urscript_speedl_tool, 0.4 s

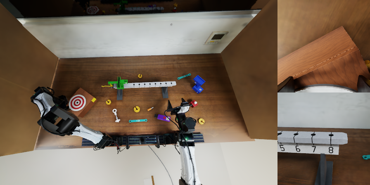R 244 729 210, -13 8 99, 99 4 13, 93. L -541 816 197, 0 100 1, -46 -1 89, 61. Camera 909, -1 94 35, 100 1 0

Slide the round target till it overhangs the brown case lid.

speedl(in_tool([0.000, 0.000, 0.000, 0.00, 0.00, 0.00]), a=5) # right
rq_move(0) # right
speedl(in_tool([-0.033, -0.002, -0.004, 0.00, 0.01, 0.03]), a=5) # left
rq_move(89) # left
